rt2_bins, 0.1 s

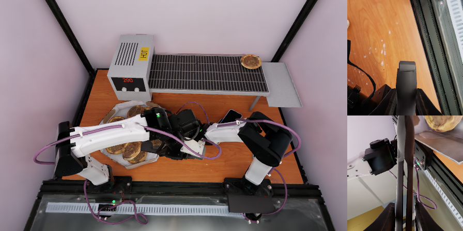R 111 75 126, -47 83 -29, -13 -39 -91, 17. L 83 -28 191, -10 -36 -93, -96 28 -1, 17. Camera -147 1 851, 52 2 -85, 2 -100 -2

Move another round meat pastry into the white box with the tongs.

0 128 129 124 130 126 128 222 128 127 124 127 127 128 221
